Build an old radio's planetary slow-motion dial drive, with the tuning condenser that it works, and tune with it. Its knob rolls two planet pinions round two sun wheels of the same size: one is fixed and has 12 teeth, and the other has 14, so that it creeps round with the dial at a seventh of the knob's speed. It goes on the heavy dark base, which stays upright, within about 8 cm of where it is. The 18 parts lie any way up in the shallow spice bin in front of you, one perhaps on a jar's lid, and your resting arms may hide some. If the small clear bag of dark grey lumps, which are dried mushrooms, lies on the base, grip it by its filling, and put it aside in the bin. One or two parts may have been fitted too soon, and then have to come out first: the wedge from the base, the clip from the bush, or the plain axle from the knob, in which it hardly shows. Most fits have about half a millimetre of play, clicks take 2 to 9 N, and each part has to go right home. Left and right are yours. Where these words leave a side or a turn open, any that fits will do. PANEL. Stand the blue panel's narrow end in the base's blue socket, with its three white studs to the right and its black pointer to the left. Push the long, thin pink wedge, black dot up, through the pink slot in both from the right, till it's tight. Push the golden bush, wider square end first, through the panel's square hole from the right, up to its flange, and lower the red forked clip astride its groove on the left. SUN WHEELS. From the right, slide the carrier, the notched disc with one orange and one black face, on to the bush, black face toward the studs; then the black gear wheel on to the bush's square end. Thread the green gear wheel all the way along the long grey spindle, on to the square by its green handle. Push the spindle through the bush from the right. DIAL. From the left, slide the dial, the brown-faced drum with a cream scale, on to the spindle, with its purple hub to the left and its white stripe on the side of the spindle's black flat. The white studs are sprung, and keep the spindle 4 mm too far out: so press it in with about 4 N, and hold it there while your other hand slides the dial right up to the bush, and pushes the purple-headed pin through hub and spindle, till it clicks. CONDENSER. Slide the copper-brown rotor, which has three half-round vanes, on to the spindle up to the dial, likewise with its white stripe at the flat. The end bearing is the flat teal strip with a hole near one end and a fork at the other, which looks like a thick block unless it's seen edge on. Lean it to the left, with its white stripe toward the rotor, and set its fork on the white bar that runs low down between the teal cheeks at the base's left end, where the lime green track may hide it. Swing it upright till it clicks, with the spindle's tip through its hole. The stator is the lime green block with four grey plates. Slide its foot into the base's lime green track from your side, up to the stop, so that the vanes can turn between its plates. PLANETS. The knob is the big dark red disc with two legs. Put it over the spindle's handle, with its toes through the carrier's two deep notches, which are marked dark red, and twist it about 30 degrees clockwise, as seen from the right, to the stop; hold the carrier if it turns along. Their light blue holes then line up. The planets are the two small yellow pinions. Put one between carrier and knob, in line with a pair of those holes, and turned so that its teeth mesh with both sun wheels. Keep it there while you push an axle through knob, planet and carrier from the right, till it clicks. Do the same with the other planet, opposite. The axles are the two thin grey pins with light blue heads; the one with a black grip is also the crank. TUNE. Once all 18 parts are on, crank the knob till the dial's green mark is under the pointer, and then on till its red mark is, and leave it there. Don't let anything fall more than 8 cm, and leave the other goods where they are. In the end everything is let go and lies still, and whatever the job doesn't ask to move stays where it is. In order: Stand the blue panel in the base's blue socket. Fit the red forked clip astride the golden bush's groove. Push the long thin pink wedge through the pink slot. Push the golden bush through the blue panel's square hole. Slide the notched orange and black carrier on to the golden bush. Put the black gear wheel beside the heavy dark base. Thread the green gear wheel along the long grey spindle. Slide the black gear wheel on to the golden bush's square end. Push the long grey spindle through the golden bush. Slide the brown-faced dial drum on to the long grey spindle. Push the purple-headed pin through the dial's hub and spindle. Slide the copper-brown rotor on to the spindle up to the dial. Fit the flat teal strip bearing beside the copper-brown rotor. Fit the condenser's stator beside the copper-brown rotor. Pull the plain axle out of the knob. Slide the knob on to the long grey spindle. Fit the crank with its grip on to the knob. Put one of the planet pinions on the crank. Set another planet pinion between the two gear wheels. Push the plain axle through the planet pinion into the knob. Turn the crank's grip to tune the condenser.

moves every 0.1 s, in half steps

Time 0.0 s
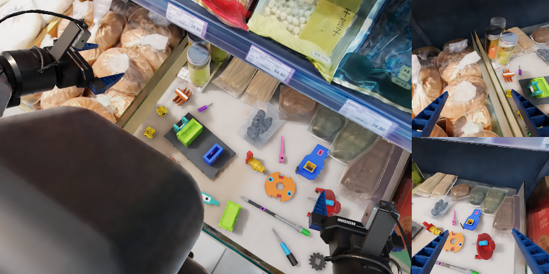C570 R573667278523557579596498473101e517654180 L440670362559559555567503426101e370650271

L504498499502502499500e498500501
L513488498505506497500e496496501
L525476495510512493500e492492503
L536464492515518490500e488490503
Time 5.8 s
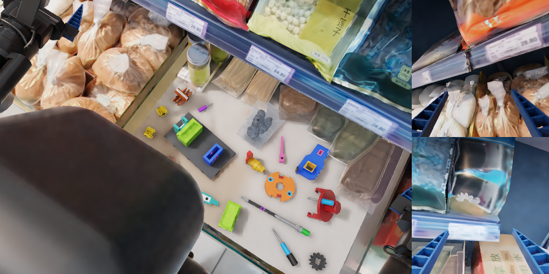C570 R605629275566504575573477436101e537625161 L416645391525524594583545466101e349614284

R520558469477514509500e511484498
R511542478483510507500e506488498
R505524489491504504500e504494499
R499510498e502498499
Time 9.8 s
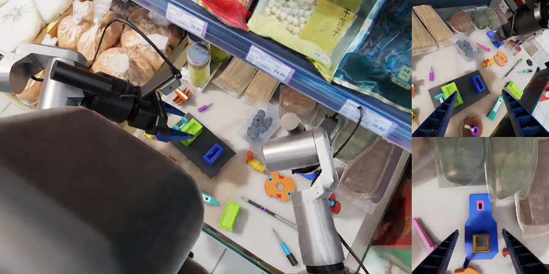C570 R573715310540590518577478441070e549648235 L489677322576565499531462413071e371618324

R509520506
R509520503
R508518502
R507514503
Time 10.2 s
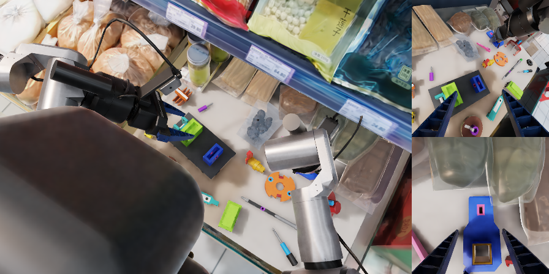C570 R575719311540590518577478441070e548649236 L489677322576565499531462413071e371618324

R504508502498498501460
R502502499498498501460
R502500499500500500460
R502500499500500500460
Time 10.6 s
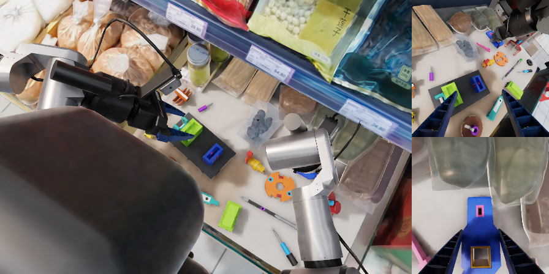C570 R575719311539590517578478441056e548649237 L489677322576565499531462413071e371618324

R502500499500500500460
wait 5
R497494495
R493486490
R488466475496504501490
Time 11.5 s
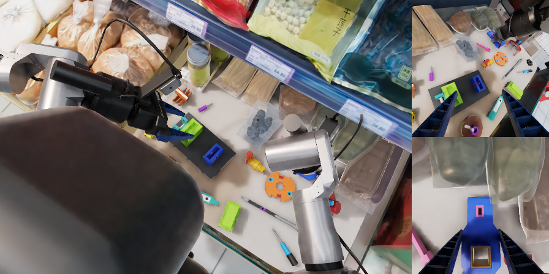C570 R574717309539591516578477441056e549648235 L489677322576565499531462413071e371618324

R483450461494506502490
R484432455500524510490
R486424447502544521490
R494432470516554523490
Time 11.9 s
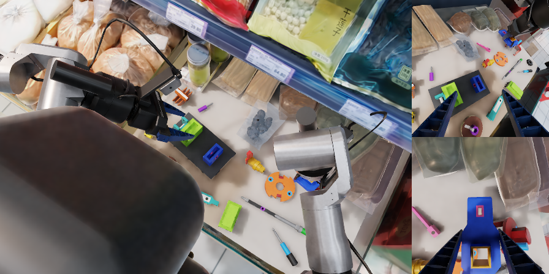C570 R570705300534594508568482429056e551648233 L489677322576565499531462413071e371618324

R500446490529560521490e513496477
R499456491533562524490e512498468
R506456491532562522490
R503456491532562522490
